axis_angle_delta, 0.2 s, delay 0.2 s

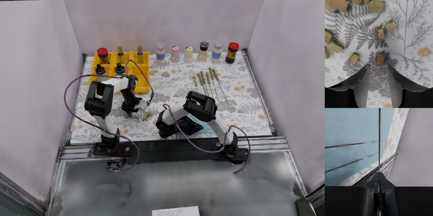R 135 -156 46, 54 -72 -43, 27 -34 90, 1. L 224 231 41, -10 -24 -97, -92 39 0, 28. Camera -593 17 1155, 61 3 -79, 4 -100 0

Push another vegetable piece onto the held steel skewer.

right position: 0.0 0.0 0.0; gripper: 0.0
left position: -0.4 0.3 -0.3; rotation: 0.17 0.85 -0.50 0.8; gripper: 2.8
